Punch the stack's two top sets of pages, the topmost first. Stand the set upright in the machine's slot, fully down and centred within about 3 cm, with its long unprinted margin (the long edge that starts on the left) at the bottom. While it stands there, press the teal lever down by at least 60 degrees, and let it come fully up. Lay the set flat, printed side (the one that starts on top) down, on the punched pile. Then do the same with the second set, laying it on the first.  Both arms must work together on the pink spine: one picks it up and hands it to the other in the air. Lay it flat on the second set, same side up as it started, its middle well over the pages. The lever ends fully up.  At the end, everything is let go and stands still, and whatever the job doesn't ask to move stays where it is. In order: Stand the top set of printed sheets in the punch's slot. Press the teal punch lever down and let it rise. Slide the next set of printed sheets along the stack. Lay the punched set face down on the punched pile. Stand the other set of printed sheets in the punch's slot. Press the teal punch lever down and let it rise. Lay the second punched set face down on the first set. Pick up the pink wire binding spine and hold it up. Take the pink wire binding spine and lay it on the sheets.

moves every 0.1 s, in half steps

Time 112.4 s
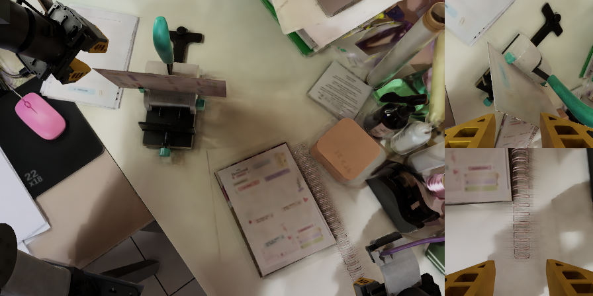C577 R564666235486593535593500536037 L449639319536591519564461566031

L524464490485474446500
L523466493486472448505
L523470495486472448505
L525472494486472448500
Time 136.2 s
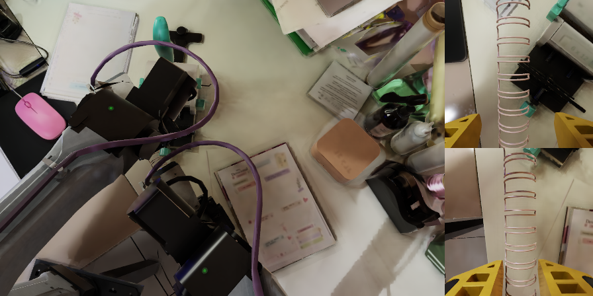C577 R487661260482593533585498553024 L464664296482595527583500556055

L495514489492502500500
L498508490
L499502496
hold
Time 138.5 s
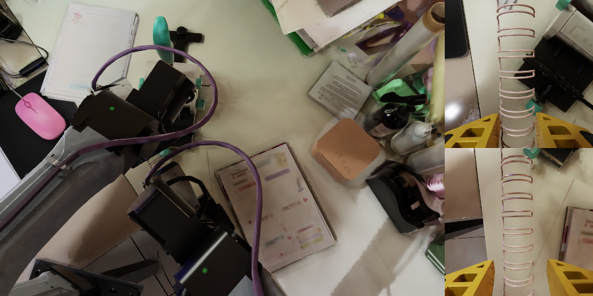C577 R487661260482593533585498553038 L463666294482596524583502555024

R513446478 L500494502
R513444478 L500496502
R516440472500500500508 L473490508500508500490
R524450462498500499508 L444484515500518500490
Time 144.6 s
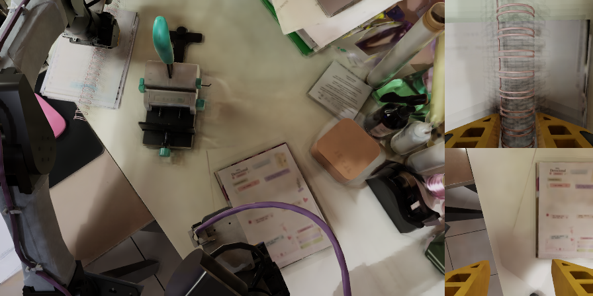C577 R504643242487593535591498540046 L436688357505596528599500485025

L500496500500498500514
L500496500500500500510
hold
hold
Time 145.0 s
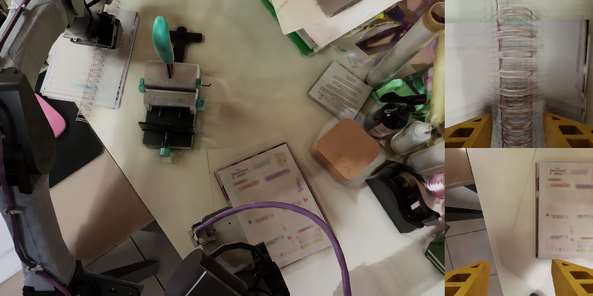C577 R504643242487593535591498540046 L436688357505596528599499485036

hold
L496470491
L494444483
L494408473500500500509
L492374467502498500509
L492356457506500501506
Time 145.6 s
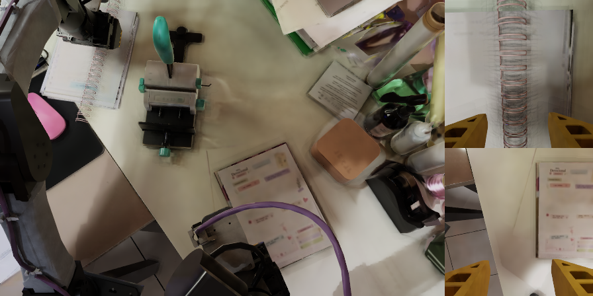C577 R504643242487593535591498540046 L436679353505596526599499485045

L492356446506500501500
L494376423
L496400404
L499440406494500499500
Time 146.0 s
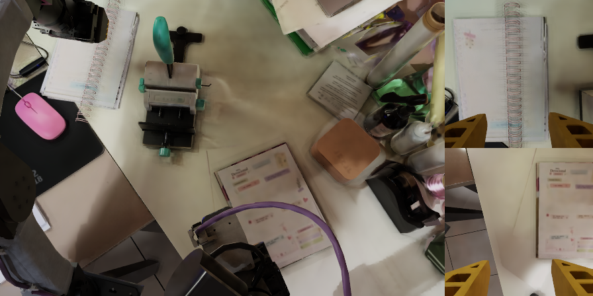C577 R504643242487593536591498540046 L436659344505595532599500485045

L498468422492500500500
L498486445492500500500
L498494457494500499500
L498492464
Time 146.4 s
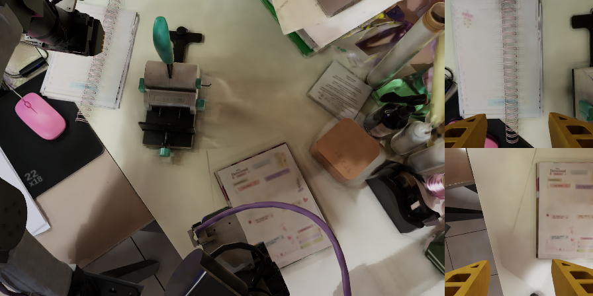C577 R504643242487592536591498540046 L437656337505596529599500485045

L498486466
L497482470
L497482470
L497486470
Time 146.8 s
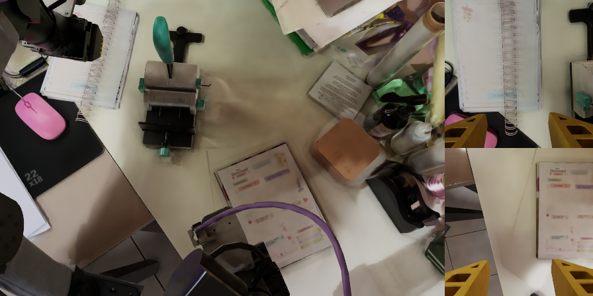C577 R504643242487592536591498540046 L437654334505595529599500485045

L498490474
L497492478
L498494482
L498494484
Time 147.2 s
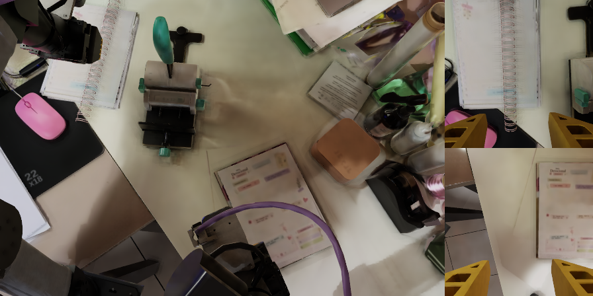C577 R504643242487592536591498540046 L437654333505596529599500485045

L498494484
L496494484
L497494488
L498496492
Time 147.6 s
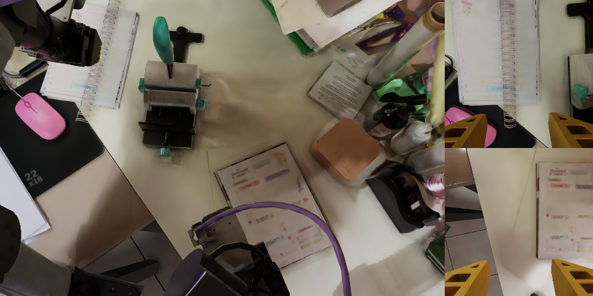C577 R504643242487592536591498540046 L437653331505596529599500485045

hold
hold
hold
hold
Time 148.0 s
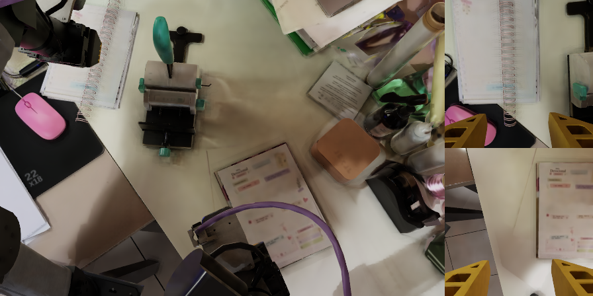C577 R504643242487592536591498540046 L437653331505596529599500485045

hold
hold
hold
hold
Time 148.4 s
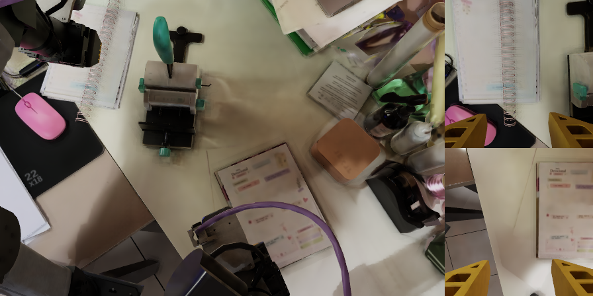C577 R504643242487593536591498541046 L436653331505596529599500485045

hold
hold
hold
hold
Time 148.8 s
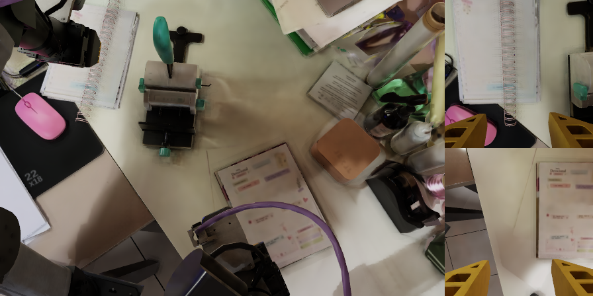C577 R504643242487593536591498541046 L436653331505596529599500485045

hold
hold
hold
hold
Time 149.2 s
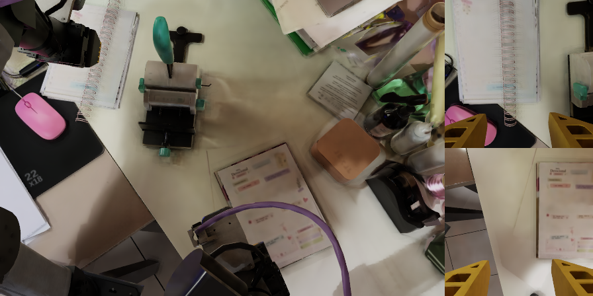C577 R504643242487593536591498541046 L436653331505596529599500485045

done
